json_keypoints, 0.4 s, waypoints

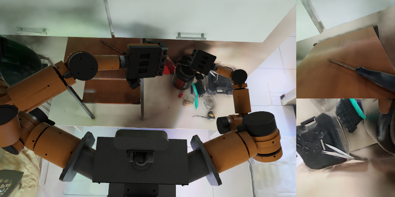R 575 -318 245, 21 -10 -97, -87 -46 -14, 98, tips -86 -55 161, -149 -174 140, -118 -189 142, -37 -91 42, -19 -109 35. L 340 0 726, 69 27 -67, 54 -81 23, 55, tips -95 73 150, -107 130 153, -82 147 151, -37 90 42, -19 109 35. Camera -149 -13 1515, 36 -1 -93, 3 -100 2
{"right": {"points": [549.6, -306.5, 361.9, 626.3, -290.6, 253.6, 523.4, -345.3, 236.7], "thumb": [-85.9, -55.3, 161.4], "index": [-149.1, -174.5, 139.9], "middle": [-117.8, -188.9, 142.4], "ring": [-37.5, -90.6, 42.4], "little": [-19.0, -109.1, 35.0]}, "left": {"points": [257.0, -32.5, 806.6, 360.1, -30.8, 734.6, 319.6, 30.3, 717.5], "thumb": [-94.6, 73.2, 149.6], "index": [-107.1, 130.1, 152.5], "middle": [-82.0, 147.2, 150.8], "ring": [-37.0, 90.5, 42.4], "little": [-18.5, 109.2, 34.8]}}

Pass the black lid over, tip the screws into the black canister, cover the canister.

{"right": {"points": [553.4, -302.8, 346.0, 626.9, -288.9, 236.0, 526.5, -342.4, 221.9], "thumb": [-86.2, -55.3, 161.5], "middle": [-117.5, -188.8, 143.3], "ring": [-37.6, -90.7, 42.4], "little": [-18.9, -109.1, 35.3]}, "left": {"points": [257.1, -32.5, 806.6, 360.1, -30.6, 734.5, 319.8, 30.2, 717.5], "thumb": [-94.2, 72.9, 149.8], "index": [-107.8, 130.6, 151.8], "middle": [-81.9, 146.9, 150.6], "ring": [-36.9, 90.6, 42.8], "little": [-18.9, 109.5, 34.4]}}
